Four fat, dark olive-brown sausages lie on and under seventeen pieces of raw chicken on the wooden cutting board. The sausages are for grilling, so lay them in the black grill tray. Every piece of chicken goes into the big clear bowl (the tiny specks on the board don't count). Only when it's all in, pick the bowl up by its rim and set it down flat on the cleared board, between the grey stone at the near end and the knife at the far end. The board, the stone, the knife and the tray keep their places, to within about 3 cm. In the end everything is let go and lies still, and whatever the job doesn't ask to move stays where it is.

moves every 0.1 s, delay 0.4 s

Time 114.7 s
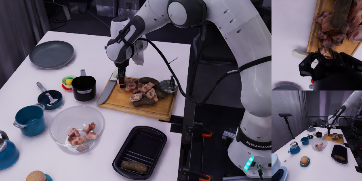C542 R484737527499600499501499400044e548599460

R500506501
R500498501
R500491501
R500475501
R501459500
R503444497
R505432493
R504429483
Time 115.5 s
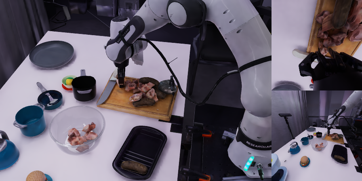C542 R483736527499600500500500400044e549598460

R504431473
R501440460499500497490
R499448450499500497490
R504465459499499497490
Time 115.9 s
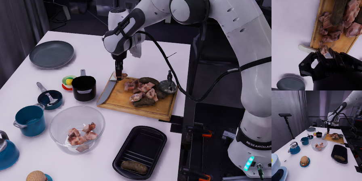C542 R480722529497600501500501400044e550593457

R511478471499499496490
R517488483499499496490
R519493491500500496490
R518493493500500497490
